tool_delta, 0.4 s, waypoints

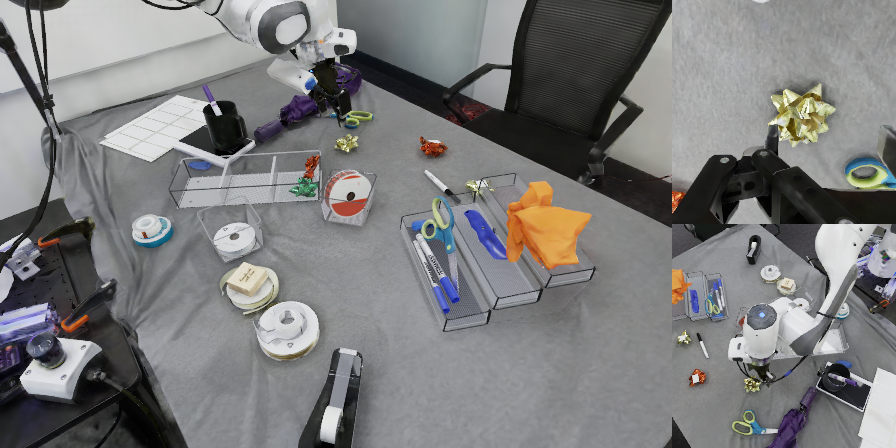R -37 511 952, 14 98 10, -62 1 78, 72. Camera 602, -4 67 74, 100 6 0

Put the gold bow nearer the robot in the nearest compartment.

R490494500499497502501
